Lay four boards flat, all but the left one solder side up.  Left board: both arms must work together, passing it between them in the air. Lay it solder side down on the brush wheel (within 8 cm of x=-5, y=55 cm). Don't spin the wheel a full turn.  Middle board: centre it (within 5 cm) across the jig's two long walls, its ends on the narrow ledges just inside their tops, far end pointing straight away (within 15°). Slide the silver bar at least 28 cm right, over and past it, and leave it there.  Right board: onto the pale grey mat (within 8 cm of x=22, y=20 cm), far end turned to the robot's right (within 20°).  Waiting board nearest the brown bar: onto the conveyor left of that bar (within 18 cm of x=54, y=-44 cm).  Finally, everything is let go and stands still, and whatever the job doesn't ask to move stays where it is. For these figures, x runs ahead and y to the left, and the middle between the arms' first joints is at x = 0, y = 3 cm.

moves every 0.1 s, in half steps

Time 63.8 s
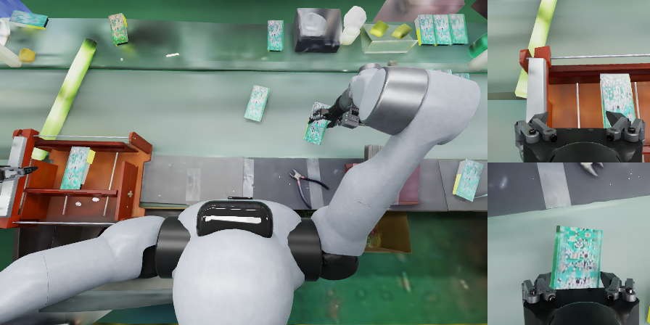C575 R573718344480598504403480513075e559574289 L323681296501592540600501495088e392573222

R427500465499520510490 L462500500
R429502463497518506490 L462500498
R435504463496518504490e507484473 L462500498
R435504465496520504490e529484469 L462500498
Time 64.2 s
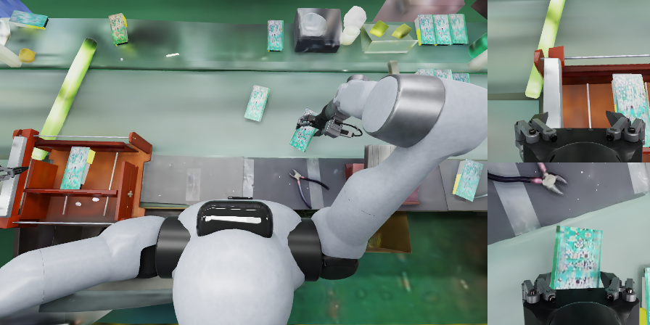C575 R558719336477597506408476531075e559569283 L315681296501591541600502495088e387577223

R427502469497522508490 L464508498
R427502467495520508490 L468516499
R435504463496518504490e516492481 L474520499
R437504468496520504490e536494479 L478520500
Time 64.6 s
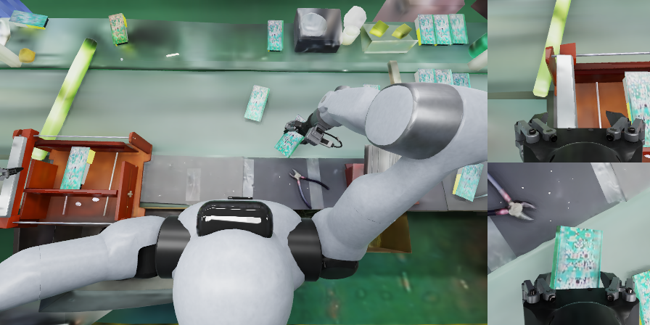C575 R545719330474596507415474546075e559567279 L309684296500591541600502495088e383580225

R425502466493520507490 L486524499
R429504467493518505490 L494528497
R433504465494520503490e531502493 L498528498
R435504465494520503490e557506494 L500526500
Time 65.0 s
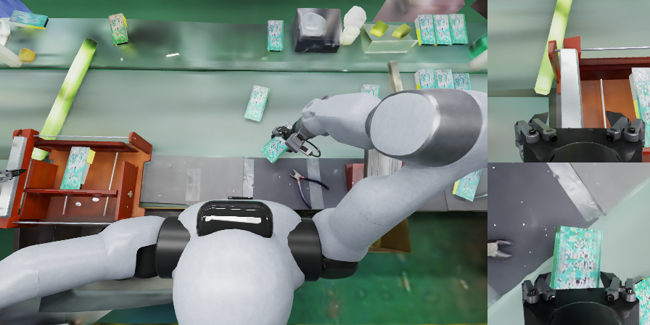C575 R531720324473596508425474560075e562566278 L308688296500591541600502495088e381583226

R425500466495520508490 L502524500
R429502467493520505490 L502522500
R435504463492518503490e537516512 L506514501
R435502465494518503490e559524518 L512510499
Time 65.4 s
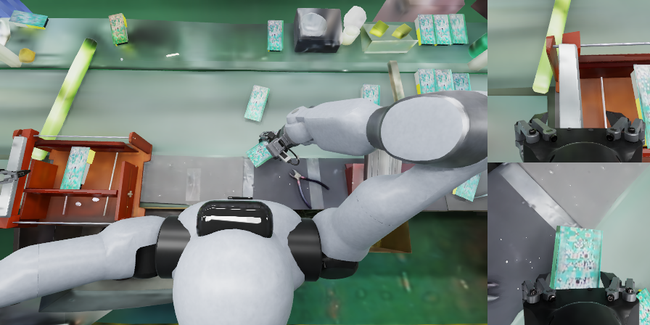C575 R518720318472596509436475573075e566568279 L308692296500591541600502495088e380583226

R425500462491520509490 L518506500
R427502463491520507490 L520500500
R433502465492520503490e519526530 L528500501
R433502463492518503490e530534537 L532500499
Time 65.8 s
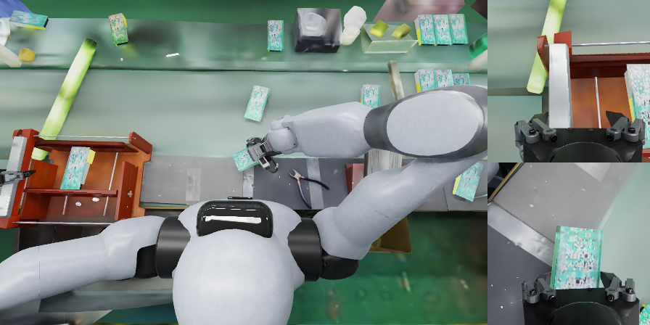C575 R505721312470595509450477583075e570572283 L313692296500591541600503495088e382581224

R427500463491520507490 L538500498
R429500463491520505490 L540500498
R433500463492520503490e502534542 L542502500
R433498465491520505490e509542549 L542502500
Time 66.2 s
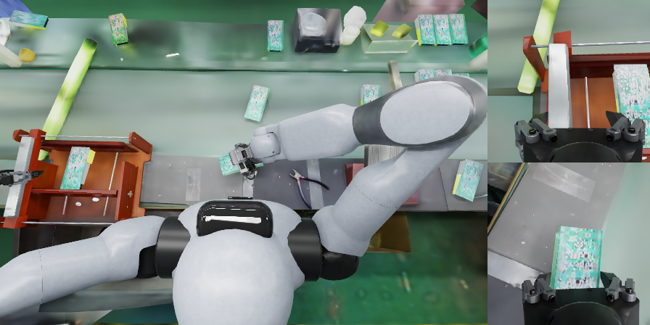C575 R492721306469595509466480592075e569577290 L319692295499591541600503495088e386578222

R427498463489520507490 L542502498
R429498465491520505490 L544502498
R431498467491518505490 L544502500
R433498467490518503490e468528537 L544502500
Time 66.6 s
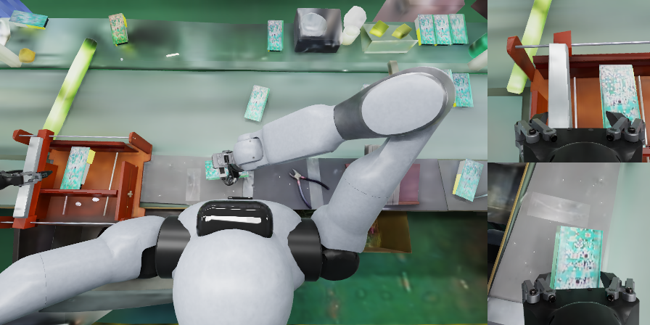C575 R478721299468594507481486597075e563581297 L327692295499591541600503495088e391575220

R431498469490520503490e464532537 L544502498
R427498469491520505490 L544502498
R438512472491518505490 L544502500
R446524475492516503490 L544502500
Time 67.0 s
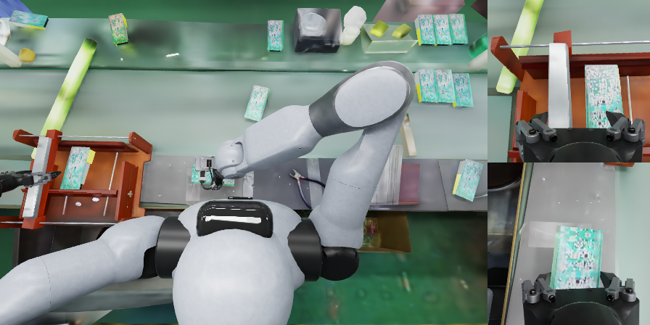C575 R466722294467594507496492600075e555587304 L335692294499591541600503495088e395572218

R467534485496508502490e476554544 L544502500
R483538492e497562546 L544502500e524484500
R495534493 L546502501e524484500
R498526496 L544502500
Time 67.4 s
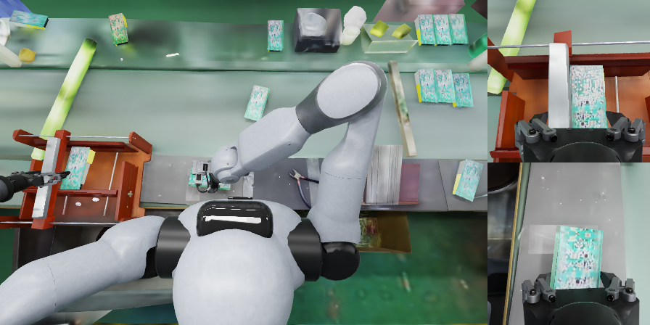C575 R463729292466594507498492600075e552596310 L342692294499591541600503495088e399569217

R498520500e510538523 L544502500
R498516498e516542524 L544502500
R500510498498502500516 L546502501
R500504498498502500516 L546502501
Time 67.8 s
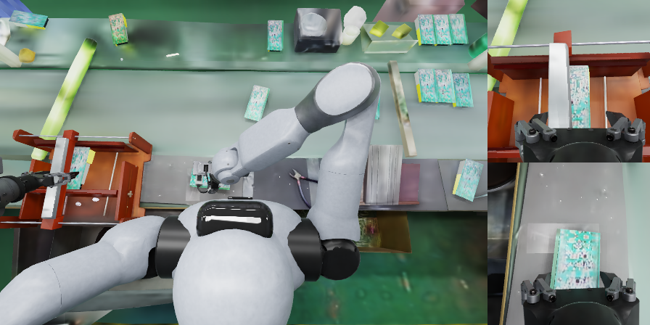C575 R463732292466594507498492600082e553601313 L350692294499591541600503495088e404567215

R500500498498500500512 L546502501
L546502501
R500476500e522500498 L546502501
R498452500e529482487 L546502501
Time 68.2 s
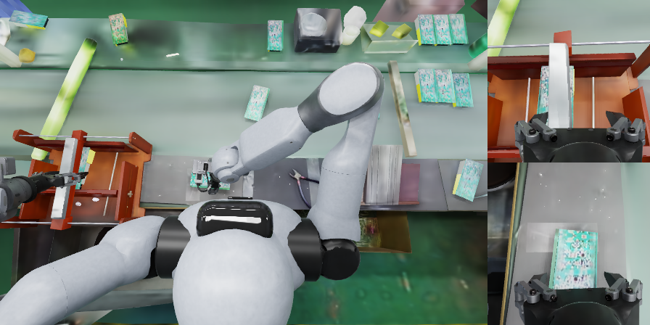C575 R463729293467594506498493600089e555601313 L357692294499591541600503495089e408565214

R507452515500514504500 L544502500
R521462536501526506500 L544502500
R529480547501532506500 L546500501
R533494552504536504500 L546500501
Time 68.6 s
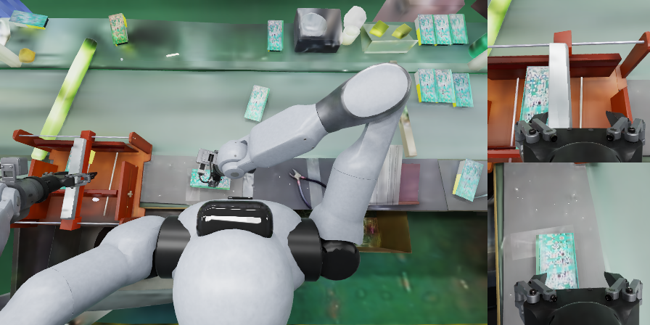C575 R467723301465592514518492598089e564597310 L365692293500591541600503495089e413564212

R535498550504538502500 L544502500
R533498550502536504500 L544502500
R531498551502536504500 L546500501
R533498552502536504500 L546500501
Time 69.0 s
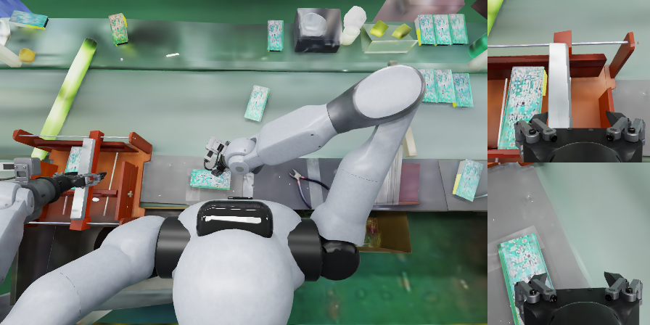C575 R474722313468591526545490589089e570597308 L373692293500591541600502495089e417563210

R533498550502536504500e536524504 L544502500
R535498552502538504500e538530506 L544502500
R528498545501536506500 L542500500
R527496549504536504500 L542500500e511508471
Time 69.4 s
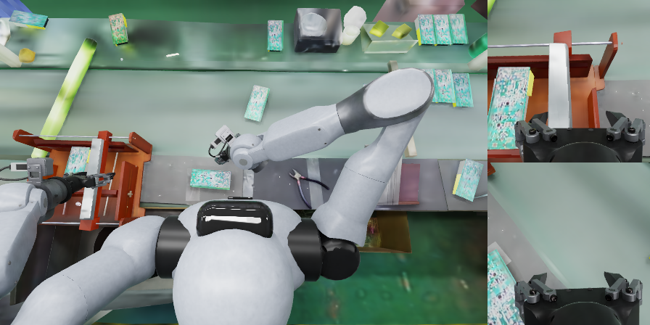C575 R481721324474589537568490573089e576601309 L380692293500591540600503495089e421562208

R529498549502538504500 L538502502e505512466
R531500551502538504500e527534509 L538500502
R533498552502536504500e529542511 L534500501
R528498547501536506500 L528500501
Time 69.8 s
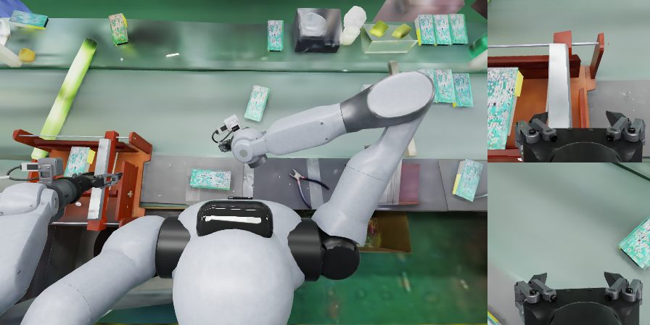C575 R488721335483588545585491552089e580606310 L386692293500591540600502495089e423564204

R527496551503538506500 L520496500e501512472
R527496551502538504500e517540510 L516492500e498518464
R515498530500520502500e521544510 L510494503
R508498523499518506500 L504490502
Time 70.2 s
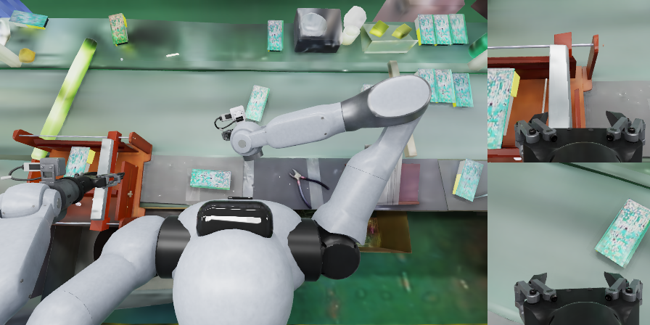C575 R494720344491587549594492532089e582612311 L388691293500591541600502495089e424566199

R515496530502522504500 L500484502
R517498532502522502500e513538507 L496482502e504508480
R508500517500512502500e517546508 L496488502e498510482
R503500510500510504500 L500488504
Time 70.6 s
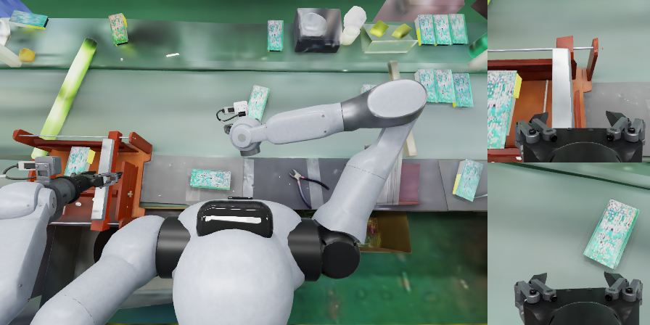C575 R497720349496586551598493520089e584618312 L388688293500591541600502495089e424567197

R507496515502512502500 L502490502
R506498517500512502500e508528505 L498490502
R505500513500510502500e512532505 L498492500
R503500510500508504500 L498492500
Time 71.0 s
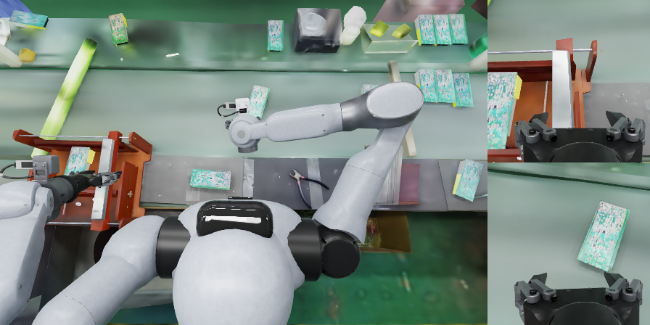C575 R499719352500586551599493512089e585622313 L388687293500591541600502495089e425567197

R503500508500506502500 L500492500
R505500511500506502500 L500492502
R503500508500508502500 L500494502
R503500506500506502500e504518502 L498494500
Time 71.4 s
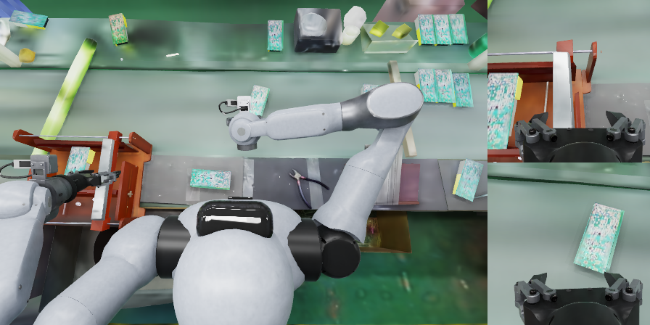C575 R500719354501585552600494507089e586622313 L388686293500591541600502495089e426566196

Re504518502 L500496500
hold
hold
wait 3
R512498521502516502500 L500488500
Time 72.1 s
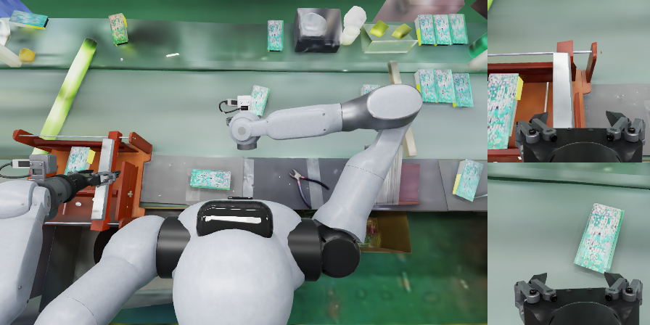C575 R501719355502585552600495504089e586625313 L388685293500591540600502495089e427566196

R525496537504530502500 L498476500
R517498528502522502500 L496480502
R512498521500516502500 L498484502
R516498524500518502500 L500486500
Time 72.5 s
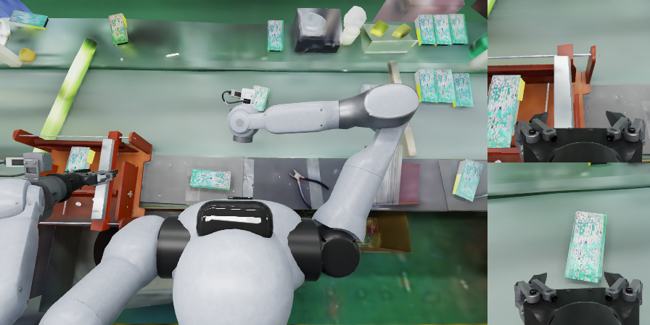C575 R505718361509585552599496488089e585626314 L388681293500591540600502495089e430566195

R514498523502518502500 L498488502
R510500517502514502500 L498490502
R505500509500508502500 L500494500
R503500506500508500500 L500494500
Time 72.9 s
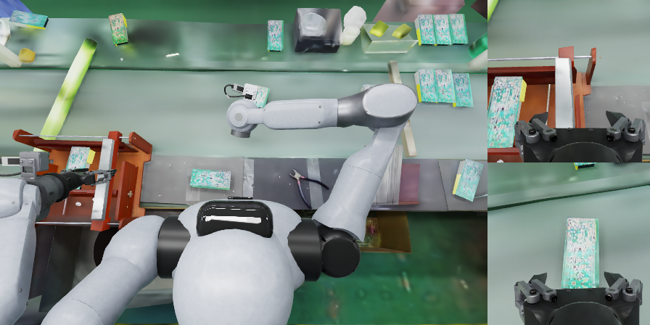C575 R507718364513584552598498479089e585626314 L388680293500591540600502495089e431566195

R505500507500508500500e498514504 L500492500
R503500506500508502500e500514502 L500492502
R505500509500508502500 L500492502
R505498509500506500500 L500492500
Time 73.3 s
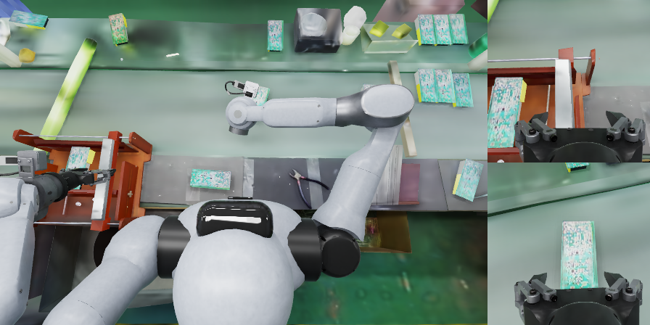C575 R508717366515584552597498475089e584628315 L388679293500591540600502495089e432566195

R505500507500506500500 L500492500
R502500504 L500496502
L500498502
hold
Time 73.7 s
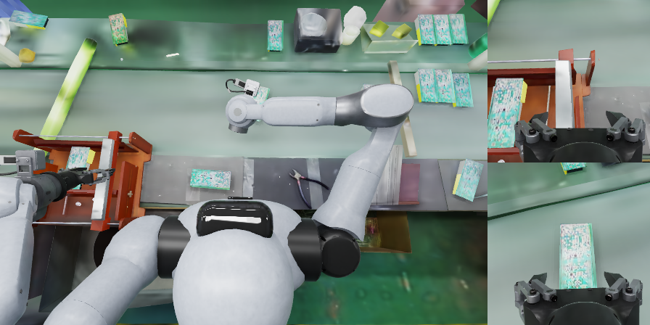C575 R509717367517584552596498472089e584628315 L388678293500591541600502495089e432566195

R498502498
R498502498
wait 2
R505522509
R512544519
R522560524
R524560524
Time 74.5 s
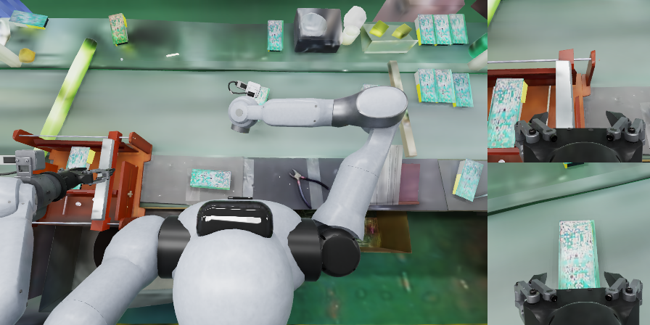C575 R510724370516584552596499472089e584631315 L388677293500591541600502495089e432566195

R520554520
R514546518
R509536513
R505530511e502526500
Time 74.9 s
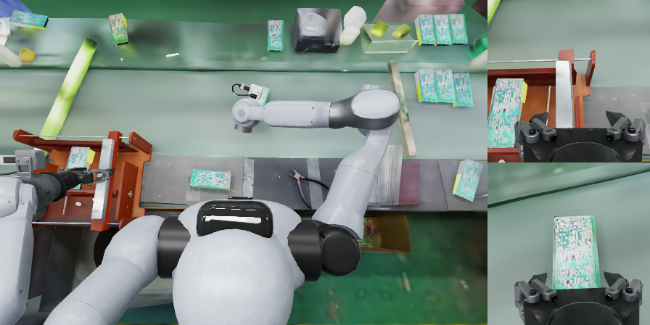C575 R513734374516584551596499472089e584636316 L388677293500591541600502495089e432566195

R503516506500498500471e504520500
R502506500500500500471
R502498502500500500480
R500498502500500500488
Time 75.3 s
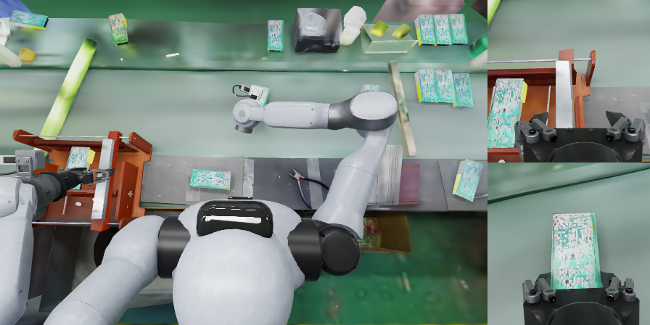C575 R513736374516584551596498472074e585639316 L388677293500591541600502495089e432566195

R500496504500500500488
R500496502502500500488
hold
hold
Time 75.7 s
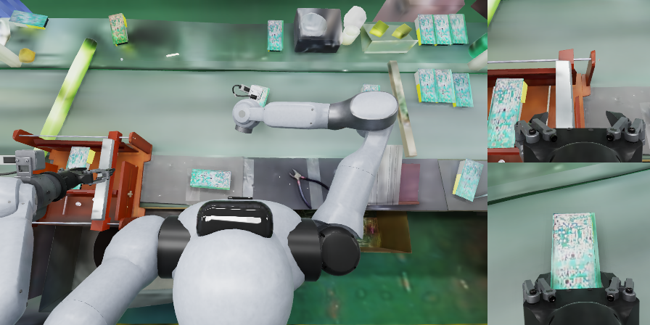C575 R513736374516584551596498472074e585639316 L388677293500591541600502495089e432566195

R500482502
R500464502
R494446501
R492440499
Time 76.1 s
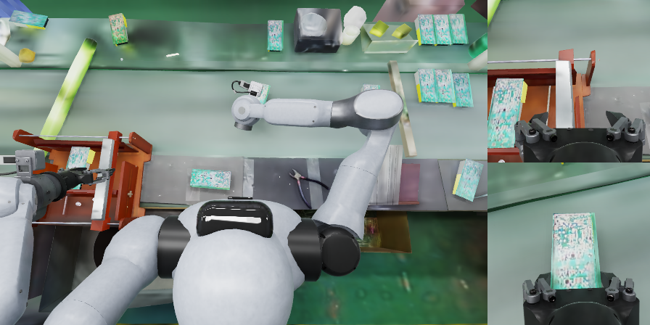C575 R513729374517584551596498472074e585635316 L388677293500591541600502495089e432566195

R484438498
R480438498
R484462498
R492486501
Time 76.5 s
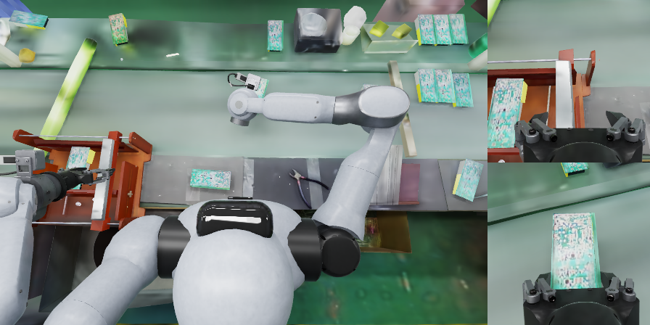C575 R510720374516584551596499472074e584631315 L388677293500591541600502495089e432566195

hold
hold
R481488488501492512490 L509496507503500492500
R462476476504486524490 L519492514508500483500
R451466469507482531490 L521488516512502479500
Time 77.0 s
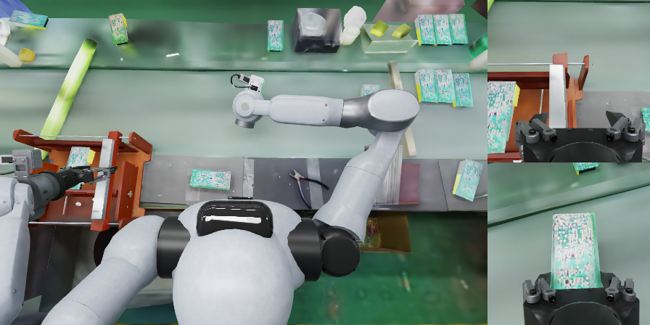C575 R505716371503584554597510479074e590632312 L391676295508590544600494494089e429567194

R445464466507480531490 L523488516512502477500
R445464464507480531490e555538469 L522488518512502477500
R445464464507482533490e554548467 L522486520513502475500
R446466460507482533490 L522486518513502475500
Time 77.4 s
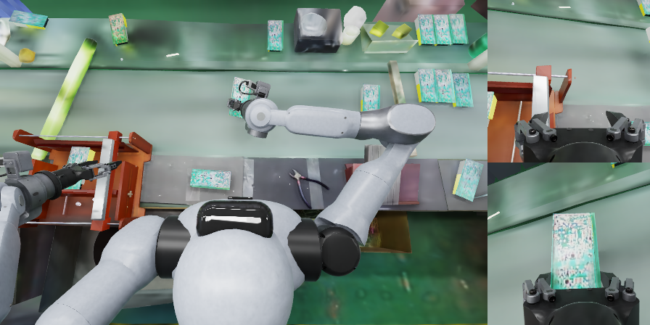C575 R493709365476579557594533493074e601638306 L396674299525583551597477491089e422571192

R445464462507480531490 L522488518513502475500
R447464463507480533490 L524486518513502475500e469508505
R449462465507482533490 L522486518513502475500e471506507
R451464463507482531490 L521490516510502477500
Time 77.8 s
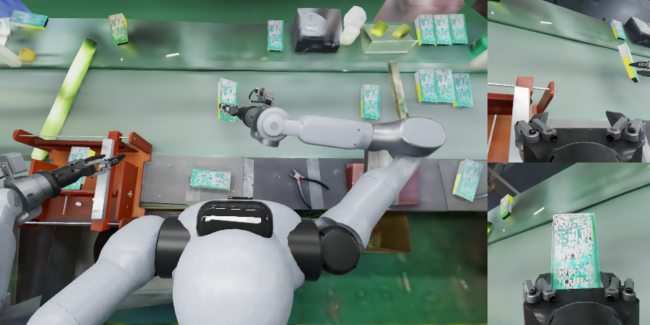C575 R483702358454569556585552506074e609642300 L401671303538573557592462486089e416573192

R450462461507482531490 L523490516510502477500
R452464461507482531490 L524486516513502475500
R452462461507482531490 L524486516513502475500
R454462461507482531490e516500483 L522486518513502475500
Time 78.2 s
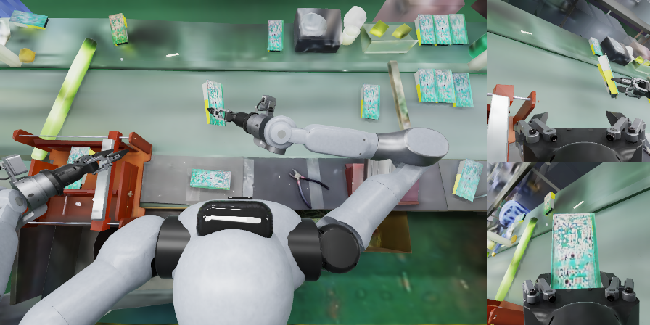C575 R470693349430550550567571522074e614648294 L408667307553558562582446480089e406578191

R453462463507482531490e509492489 L522486518513502475500
R457466464507484529490 L523486516513504475500
R457464464505484531490 L524486516511504475500e459522512
R458466460505482531490e496502504 L523486516511502475500e460520514
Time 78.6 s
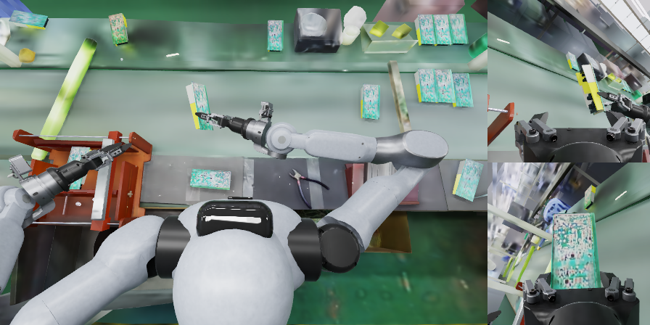C575 R461685342416532543548582532074e615649293 L413664310563543564572436473089e398583192

R460464462507482531490e491492513 L523488516511502475500
R459466464507482529490 L523488516511502475500
R457466464507482529490 L524488516513504475500
R457466464505484531490e471506529 L524486516513504475500
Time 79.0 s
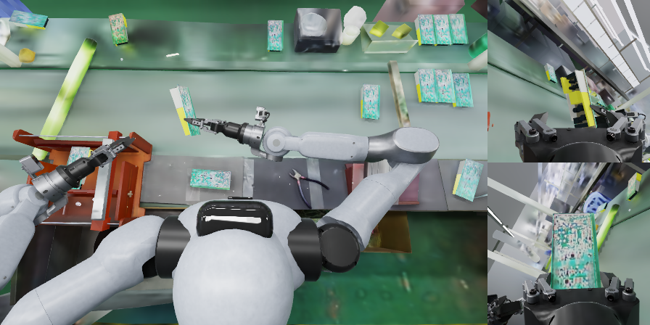C575 R451674333405506530519589542074e611651297 L419661314572523565556425464089e388590195

R459464464505484531490e464498537 L523486516511502475500
R460466462507482529490 L523486516510502477500
R463466466507484529490 L521488514510504479500
R476482480502490518490e465494529 L513492507505502486500
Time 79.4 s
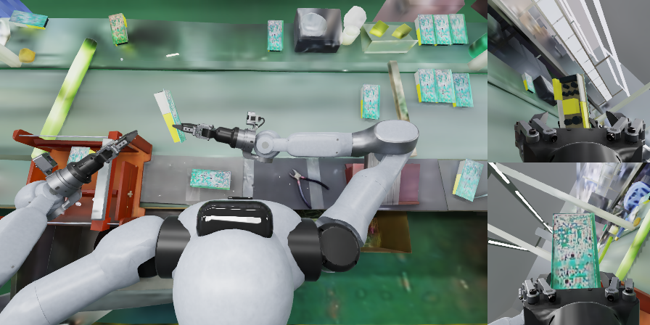C575 R444667325403487519497588547074e605654302 L423658317576508565544421458089e381596198

R481482486503492514490e465476531 L507496507505500488500
R482480482507490515490 L509494507505502488500
R482484482505492515490 L512496505503502490500
R485488486503494512490e470490523 L506496505505500492500
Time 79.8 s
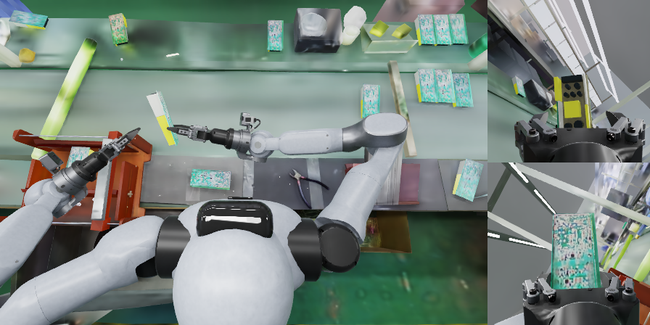C575 R440663321404475512483586548074e598652308 L425656319577499564537419455089e377600200

R491488491501496508490e474474522 L504498502503500494500
R493494493502498504490 L506498503501500494500
R495492493501498506490 L504498502502500496500
R493492491501496506490e479486514 L506498503502502496500
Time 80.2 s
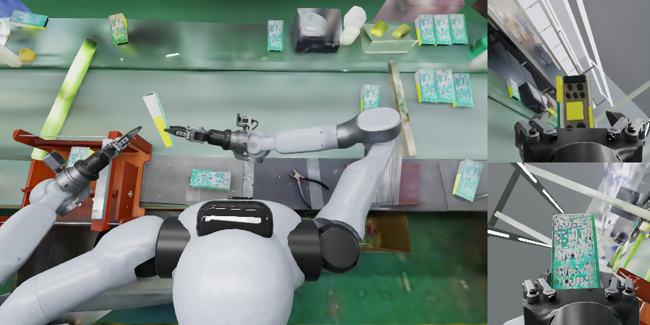C575 R438661319405470509478585548074e594650311 L426656319577495564534418453089e376602201

R493492493501496506490e476480516 L504498502502500496500
R492494495504496504490 L504498502502500496500
R494494495502498504490 L504498502500500496500
R494494495501498506490 L504498502500500496500
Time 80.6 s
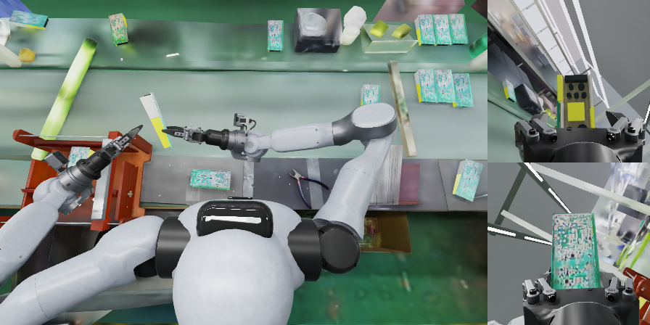C575 R437660318406467507474583549074e591648313 L426655320577493564532418452089e375603202

R497494494e487492509
Re491486505
hold
hold
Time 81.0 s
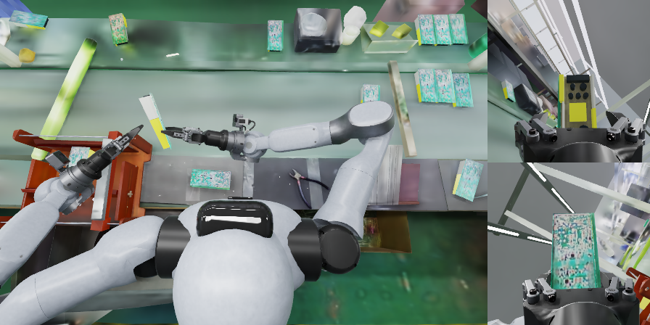C575 R436660317406466506473583549074e589648314 L427655320577492564531418452089e374603202

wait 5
L517498512
L532496525
L539492528
L534492523
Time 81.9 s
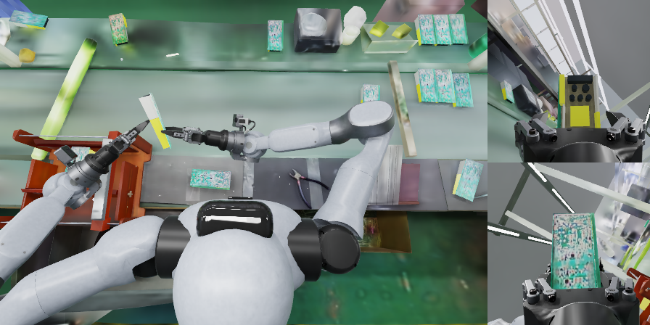C575 R436659317406465506473583549074e589647314 L431655324576492564531418453089e372605204

L528494519
L523496514
L517496512
L513496511
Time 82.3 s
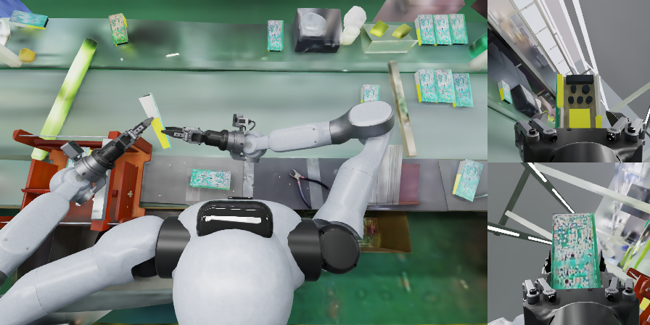C575 R436659317406465506473583549074e589647314 L436654328577492564531418453089e371607206

L511496509
L508498505
L508498505e497496512
L507498507e497498512
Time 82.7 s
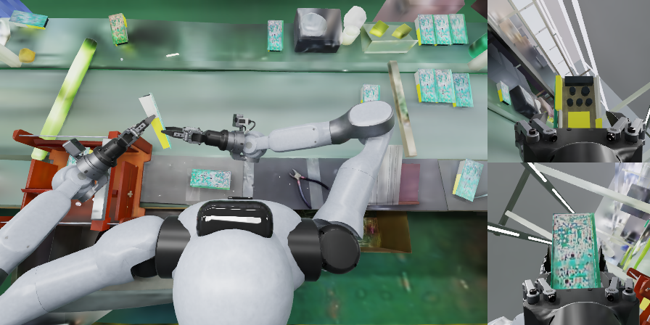C575 R436659317406465506473583549074e589647314 L438653329577492564531418452089e370608207

L509500507
L509500509
L508500505500500500471
L504500500500500500471
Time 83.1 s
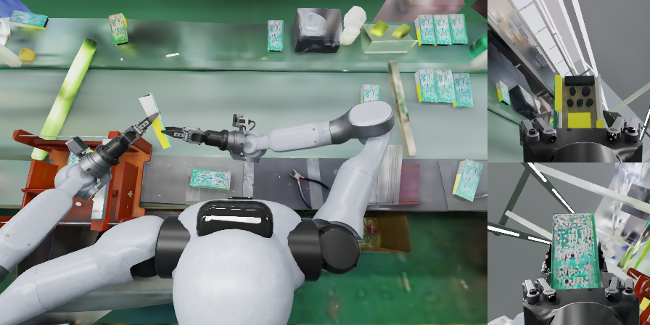C575 R436659317406465506473583549074e589647314 L439653330577492564531418452077e369608208

L500500500500500500480
L500500502500500500487
L500500502500500500487
L500500500500500500487
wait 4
R500500500500500500517
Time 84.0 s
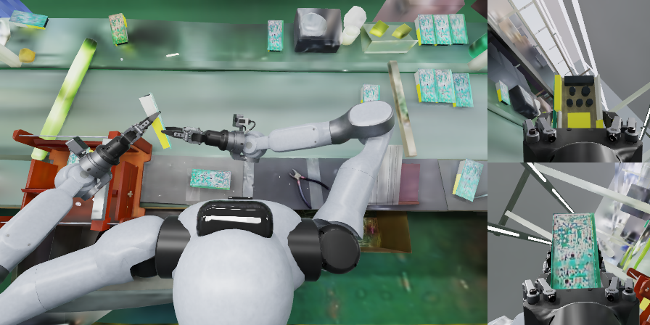C575 R436659318406465506473583549074e589647314 L439653330577491564531418452074e369608208

R500500500500500500517
R500500502500500500514
hold
hold
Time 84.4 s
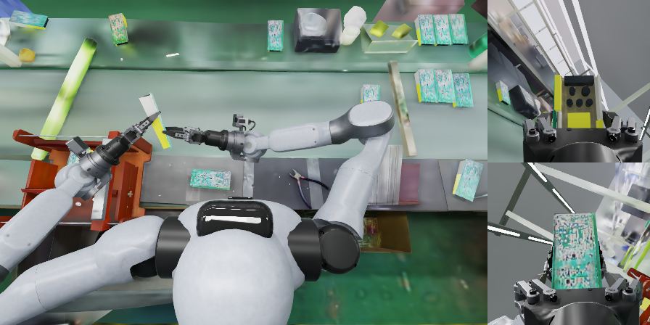C575 R436659317406465506472583549089e590647313 L439653330577492564531418452074e369608208

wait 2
R522510500
R544518498
R559526498
R561526494e541484476
